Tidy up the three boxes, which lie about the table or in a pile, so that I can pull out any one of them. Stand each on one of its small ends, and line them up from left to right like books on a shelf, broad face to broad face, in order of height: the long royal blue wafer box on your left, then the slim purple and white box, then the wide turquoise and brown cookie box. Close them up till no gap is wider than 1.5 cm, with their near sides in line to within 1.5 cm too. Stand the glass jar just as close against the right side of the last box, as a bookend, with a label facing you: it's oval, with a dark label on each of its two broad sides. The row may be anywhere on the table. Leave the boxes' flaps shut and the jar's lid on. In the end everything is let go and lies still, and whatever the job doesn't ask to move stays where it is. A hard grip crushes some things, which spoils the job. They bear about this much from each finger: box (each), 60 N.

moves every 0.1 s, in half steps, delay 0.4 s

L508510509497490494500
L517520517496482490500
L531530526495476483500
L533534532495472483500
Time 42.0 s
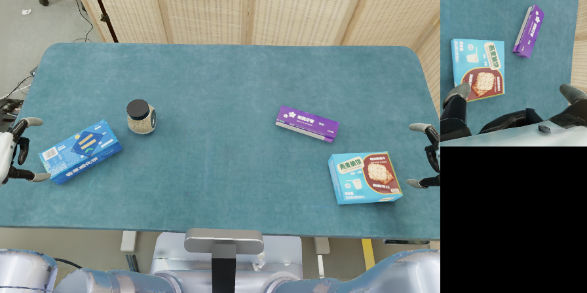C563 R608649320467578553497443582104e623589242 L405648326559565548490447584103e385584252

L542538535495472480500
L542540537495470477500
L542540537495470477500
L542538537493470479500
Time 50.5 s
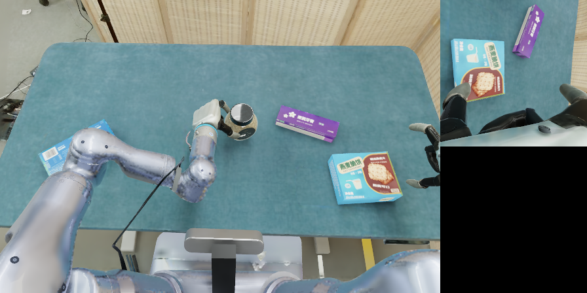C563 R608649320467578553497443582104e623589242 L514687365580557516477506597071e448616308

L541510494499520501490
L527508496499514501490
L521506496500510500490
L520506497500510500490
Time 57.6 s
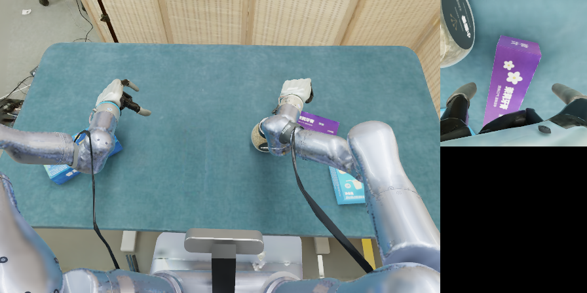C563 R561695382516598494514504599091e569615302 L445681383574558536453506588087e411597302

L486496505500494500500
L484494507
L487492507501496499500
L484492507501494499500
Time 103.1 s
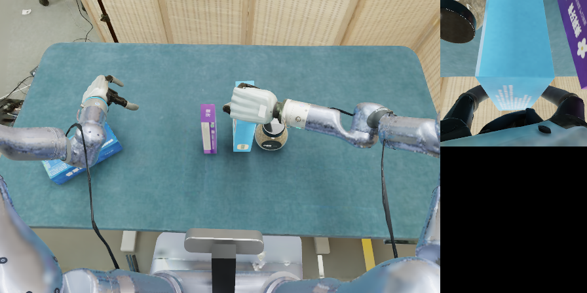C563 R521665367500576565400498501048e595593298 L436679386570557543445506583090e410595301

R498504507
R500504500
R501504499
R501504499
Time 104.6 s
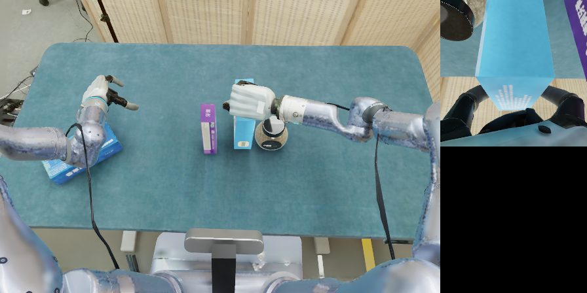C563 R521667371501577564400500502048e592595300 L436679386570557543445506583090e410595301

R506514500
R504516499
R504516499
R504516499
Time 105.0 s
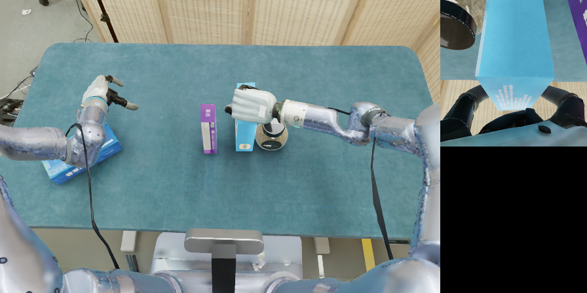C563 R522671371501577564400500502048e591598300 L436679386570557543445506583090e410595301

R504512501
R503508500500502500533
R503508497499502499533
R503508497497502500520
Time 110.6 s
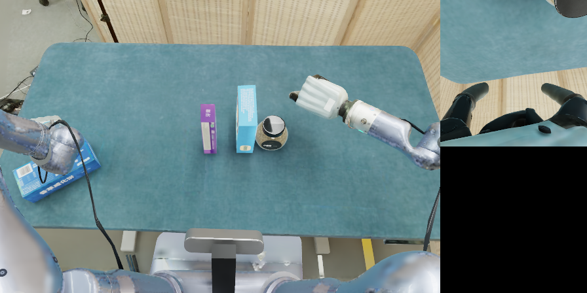C563 R567663370523577560407500536066e612589282 L390690348509598485446517582094e414581305

L489502489
L490500490
L494500494
hold
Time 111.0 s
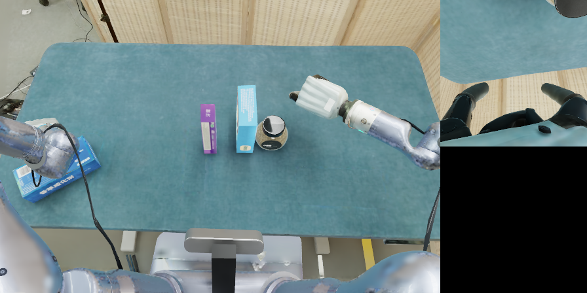C563 R567663370523577560407500536066e612589282 L389690346509599485447517583094e413581304

hold
hold
L499514499501502499500
L499528499
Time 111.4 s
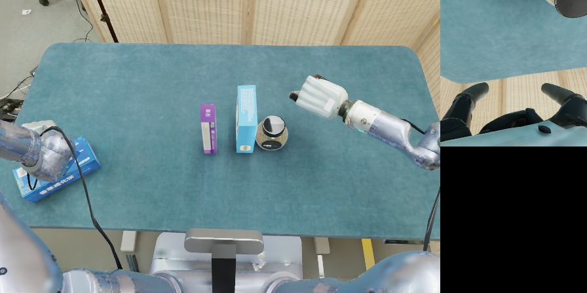C563 R567663370523577560407500536066e612589282 L387690345509598485447517583095e412581303

L500530494
L501524496
L504516490
L507508487503500503500
L506504492
L504508493507500504500
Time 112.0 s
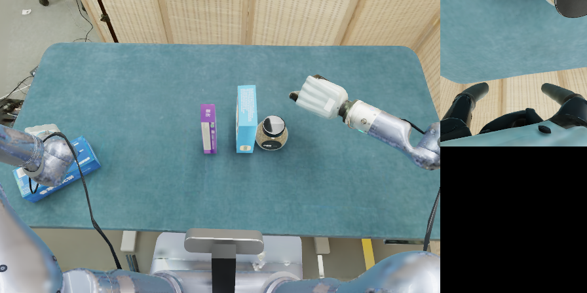C563 R567663370523577560407500536066e612589282 L387695344510598486448517583095e411585303

L503512494513500507500
L506518489511502509500
L506514489508500506500
L507520487506500503500
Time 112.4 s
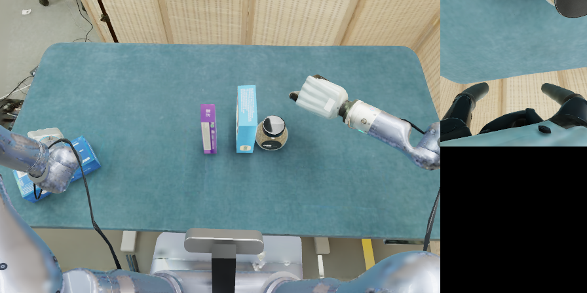C563 R567663370523577560407500536066e612589282 L388697343509599487447516584095e412587303

L502516493508500506500
L500508497507500504460
L500504497501500501460
L500502497500500500460
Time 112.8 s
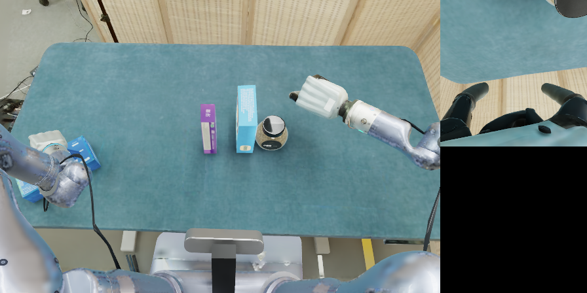C563 R567663370523577560407500536066e612589282 L388698342503600497447504585096e412595303

L500502497500500500460
L499502499500500500460
hold
hold
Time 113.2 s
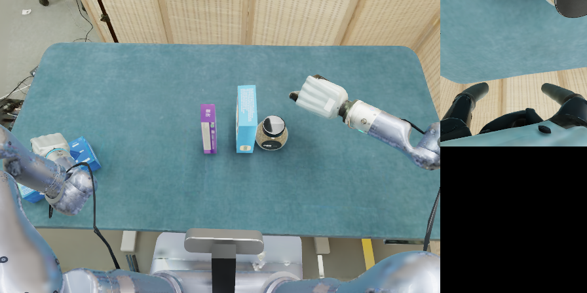C563 R567663370523577560407500536066e612589282 L389700342500600501447500585094e413599303

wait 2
L500488497
L500472497
L515454507503502494490
L531442520507506490490
L545446523509508486490
L549450522509508483490
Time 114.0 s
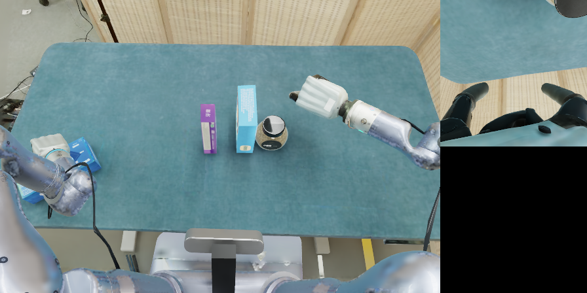C563 R567663370523577560407500536066e612589282 L389699341501600500447501585094e412597303

L528470515507506490490
L507486510
L497496503
L497496503
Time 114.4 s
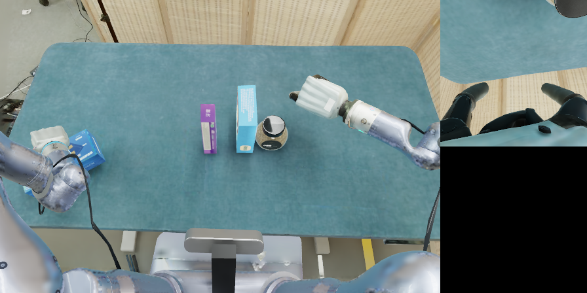C563 R567663370523577560407500536066e612589282 L395691342508600502450503586094e411589303

L497494506
L497494506
L499496504
L499496504
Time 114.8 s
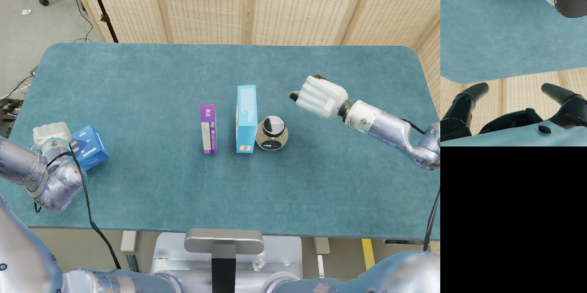C563 R567663370523577560407500536066e612589282 L399688344513599504452503588094e410585302

hold
hold
hold
hold
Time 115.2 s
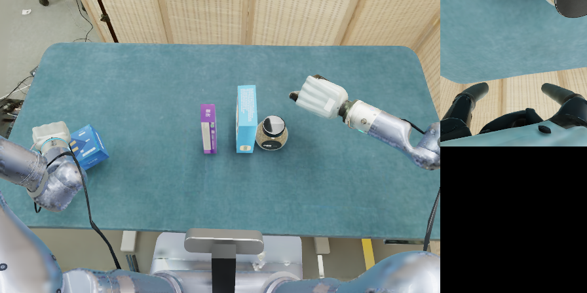C563 R567663370523577560407500536066e612589282 L399687344513599504452502588094e410585302

L523484506503504492490
L545468512506508483490
L558464516507510479490
L558468514507510476490
L558470514507510473490
L556470512506510472490
L556472512508510470490
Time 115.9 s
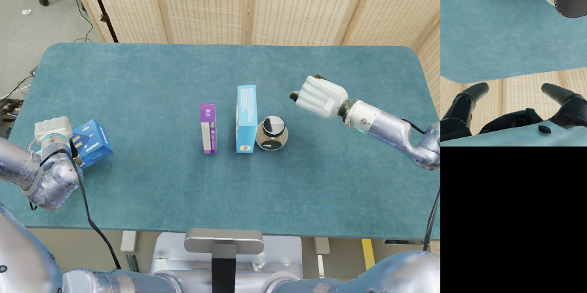C563 R567663370523577560407500536066e612589282 L403684346519598507455503589094e409581301

L559474512508510468490
L559478509508510468490
L559478512508510470490
L561480514508512468490
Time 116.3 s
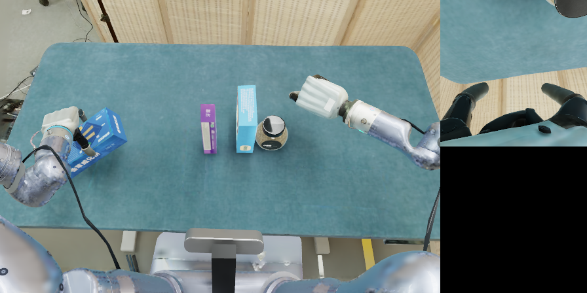C563 R567663370523577560407500536066e612589282 L415677349537592511462505592094e406574297

L562480515509512466490
L558484514509510469490
L562488515509510466490
L566492514510512465490
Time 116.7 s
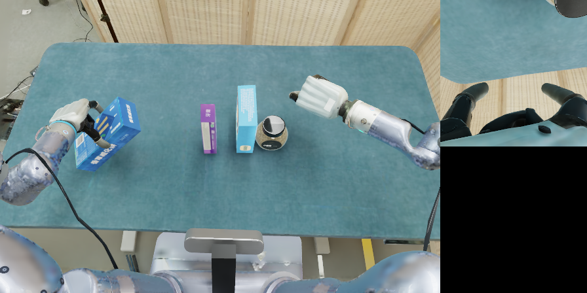C563 R567663370523577560407500536066e612589282 L427671353558580513469507595094e402571291

L563494514510512465490
L563500514509512466490
L565502515509514466490
L565508515506512463490
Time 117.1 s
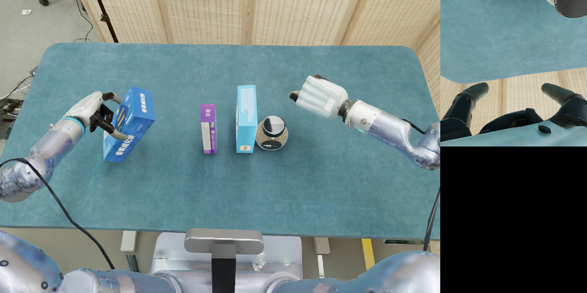C563 R567663370523577560407500536066e612589282 L441667357579559513480505598094e397576286

L565514515505512465490
L558516514503512469490
L549514511503510475490
L539512512502508479490
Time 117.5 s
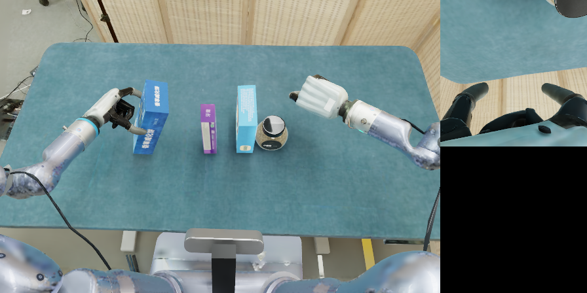C563 R567663370523577560407500536066e612589282 L455666361593536509490502599094e394589284

L527506507502504487490
L521506505503502492490
L521506505502502487490
L523506503502504490490
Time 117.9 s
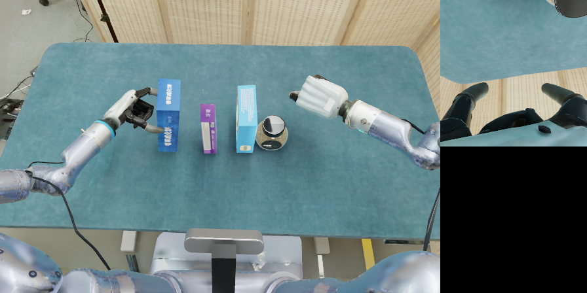C563 R567663370523577560407500536066e612589282 L464669363599516503497502600094e396602284

L520506503502504493490
L517504503500502492490
L518504502500502492490
L517504503500502492490
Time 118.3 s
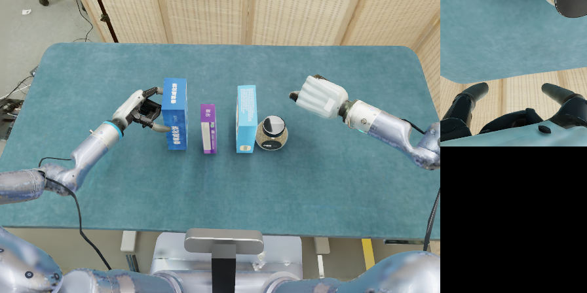C563 R567663370523577560407500536066e612589282 L469670365600507500500501600093e400608286

L516502502500502492490
L511500500
L506498500
L503498500
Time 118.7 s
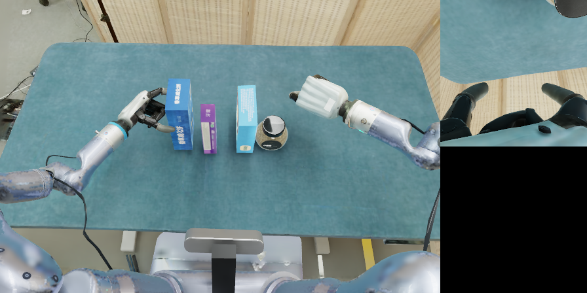C563 R567663370523577560407500536066e612589282 L472672365600503498502500600093e403611288

L504498499
L504498499
L504498499
L504498499
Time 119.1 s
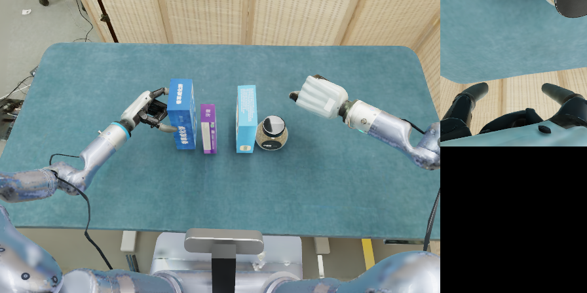C563 R567663370523577560407500536066e612589282 L473672366600501497503500600093e404613288

hold
hold
hold
hold
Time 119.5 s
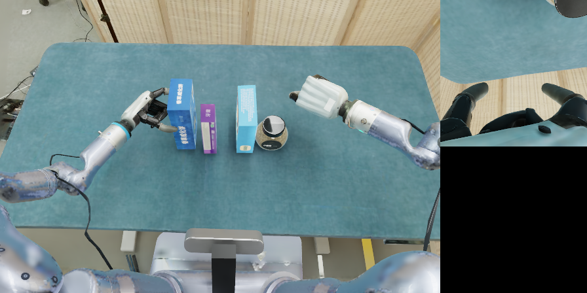C563 R567663370523577560407500536066e612589282 L473672366600500497503500600093e404613288

L504514501500502500490
L507524504499504501490
L508530503499506501490
L507524504499506501490
L503516503
L500510503
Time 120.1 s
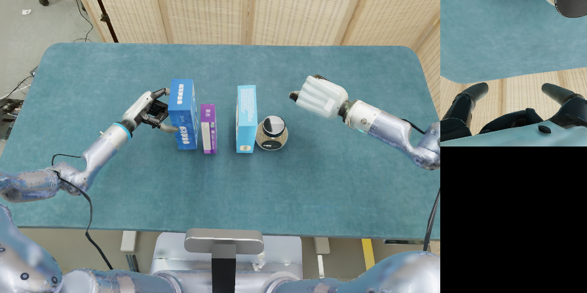C563 R567663370523577560407500536067e612589282 L474673366600499497503501600093e405614289

L500512503
L503516500
L503516500
L501514501
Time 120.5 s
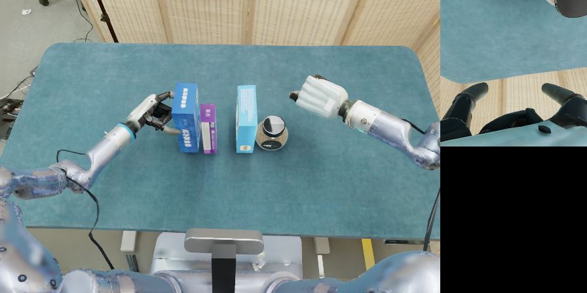C563 R567663370523577560407500536067e612589282 L476677366600499494506502600093e409617291

L499510501500500500515
L499510499499500501515
L499510499499500504511
L499508499
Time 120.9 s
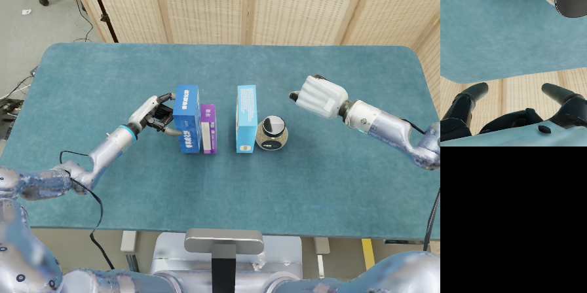C563 R567663370523577560407500536067e612589282 L476679367600499494506501600093e411619291

L496508499
L496508499
L497508500
L499508499
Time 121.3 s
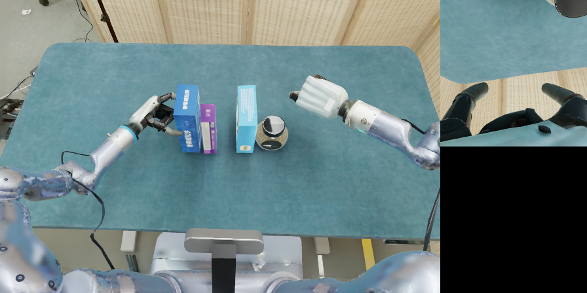C563 R567663370523577560407500536067e612589282 L477680367600498494506501600095e412619291

L499506499
L499504499
L499504499
L499504499
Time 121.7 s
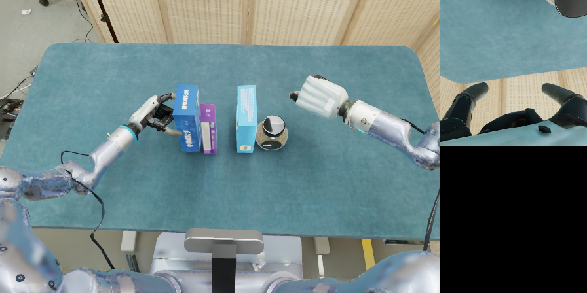C563 R567663370523577560407500536067e612589282 L476680367600499494506501600095e411619291

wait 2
L496512499
L493524498
L492528500
L496520501
L490516501
L484512501
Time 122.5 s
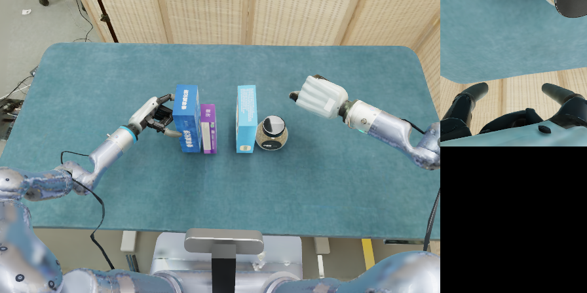C563 R567663370523577560407500536067e612589282 L475682367600500494506502600096e412620291

L473510501
L467508501
L470512501503500511460
L479518498504500524460
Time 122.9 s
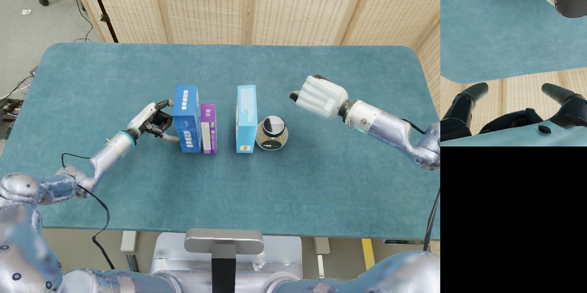C563 R567663370523577560407500536067e612589282 L472688367600500494506503600096e416625291

L486516500501498527470
L491516503500496531488
L500516503500496531500
L503516503498494530500
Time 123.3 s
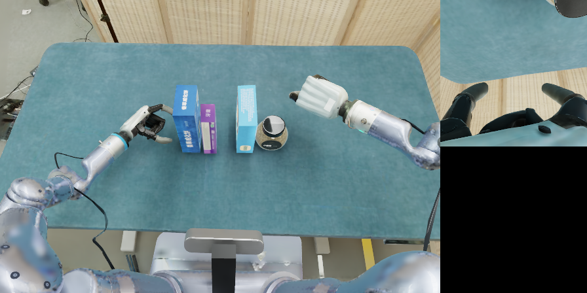C563 R567663370523577560407500536067e612589282 L466693367599508494506502600070e417627290

L507516502498494530500
L511512503500494525500
L511502503500494511500
L511500503500494508500
